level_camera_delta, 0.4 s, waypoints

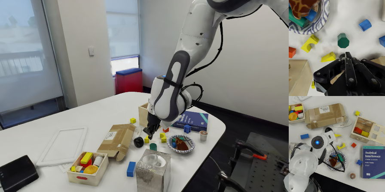R 17 505 696, -17 98 13, -65 -1 -76, 0. Camera 597, -1 36 93, 100 3 0

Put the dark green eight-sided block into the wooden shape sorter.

R510491498502503501500
